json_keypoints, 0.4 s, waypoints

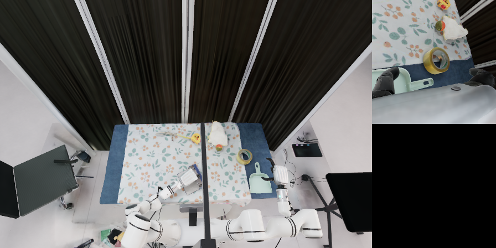R 348 -443 197, 58 52 -63, 80 -22 56, 106, tips -5 66 143, -9 160 139, -19 85 83, -35 87 75, -51 85 66. L 352 -28 16, 23 -47 -85, 36 -77 52, 19, tips 0 96 116, 16 116 140, 24 79 93, 38 81 81, 52 81 67. Camera -86 48 1362, 54 -1 -84, -1 -100 1
{"right": {"points": [278.3, -505.4, 271.8, 297.5, -429.1, 161.5, 398.2, -456.4, 232.1], "thumb": [-4.8, 65.8, 143.5], "index": [-9.2, 160.2, 139.1], "middle": [-19.0, 85.3, 82.8], "ring": [-35.2, 86.8, 75.4], "little": [-51.1, 85.1, 66.5]}, "left": {"points": [324.8, 28.3, 118.3, 359.1, -43.1, 26.0, 345.1, -13.2, 5.8], "thumb": [-0.4, 96.4, 115.5], "index": [16.4, 115.7, 140.1], "middle": [24.0, 79.4, 92.7], "ring": [37.8, 81.0, 80.8], "little": [51.9, 81.3, 67.3]}}

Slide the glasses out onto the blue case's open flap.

{"right": {"thumb": [-4.8, 65.7, 143.5]}, "left": {"points": [323.7, 27.8, 115.8, 357.2, -42.7, 22.7, 343.6, -13.3, 3.3]}}
